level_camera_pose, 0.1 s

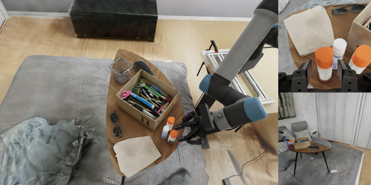R 168 684 271, -74 67 -3, -5 -1 100, 39. Camera 783, 0 82 57, 100 0 0
R542671318426567497495499600039

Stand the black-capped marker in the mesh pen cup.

R543667318426568497496500600039
